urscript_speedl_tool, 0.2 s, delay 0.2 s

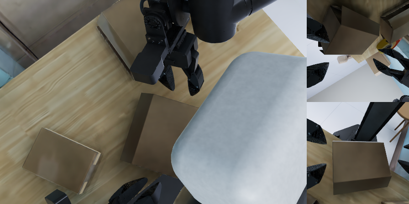R 66 907 180, 17 88 -44, -89 33 31, 42. L -6 912 -31, 68 41 61, 62 -76 -18, 44. Camera 1048, 0 99 16, 100 0 0

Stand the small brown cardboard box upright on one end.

speedl(in_tool([0.002, -0.001, 0.001, 0.00, 0.00, 0.00]), a=5) # right
rq_move(140) # right
speedl(in_tool([0.002, 0.001, -0.001, 0.00, 0.00, 0.00]), a=5) # left
rq_move(139) # left
